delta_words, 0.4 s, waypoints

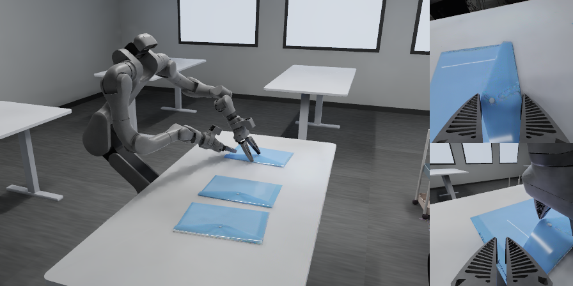R 105 817 2113, 74 46 49, 55 0 -84, 18. L 219 813 2022, 51 84 -17, -48 12 -87, 84. Camera 838, 0 34 94, 100 0 0

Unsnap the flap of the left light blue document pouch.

R left 1 down 3 near 1 tipaway 0 open 1 L left 3 up 4 near 3 tipaway 3 tipright 1 close 10
